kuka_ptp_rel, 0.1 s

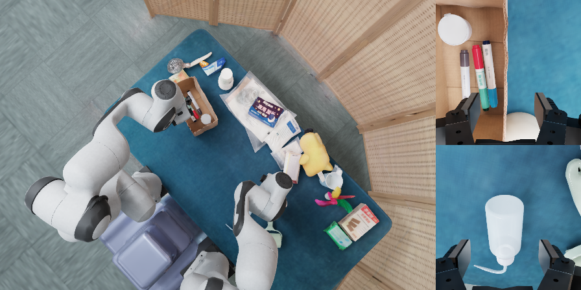R joints 23 6 -4 -143 0 123 -46, 333 -138 104, -42 -15 -90, 33 -94 0, 61. L joints 6 -21 17 -156 9 136 71, 353 397 203, 0 1 -100, -98 18 1, 49. Camera 317 99 1418, 5 6 -100, 76 -65 0

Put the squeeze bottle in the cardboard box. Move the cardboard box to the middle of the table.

R: PTP_REL {A1 0.00, A2 0.41, A3 0.01, A4 -0.80, A5 0.06, A6 1.24, A7 -0.01}
R: GRIP(85.0)
L: PTP_REL {A1 -0.14, A2 0.97, A3 0.09, A4 -0.30, A5 -0.16, A6 1.24, A7 -0.03}
L: GRIP(50.0)
